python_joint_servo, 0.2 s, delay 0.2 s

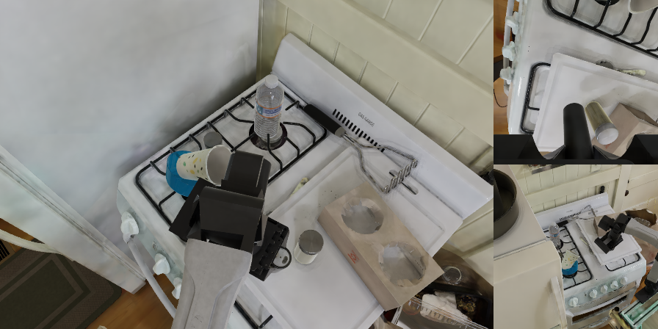R joints 22 91 94 -83 7 -74, 300 52 205, 22 -5 -98, 97 10 21, 34. Camera 148 9 815, 38 27 -88, 58 -82 1
arm.servo_j([0.382, 1.585, 1.643, -1.443, 0.128, -1.299])
arm.gripper.move(0.034)

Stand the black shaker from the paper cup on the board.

arm.servo_j([0.376, 1.637, 1.611, -1.486, 0.195, -1.275])
arm.gripper.move(0.000)
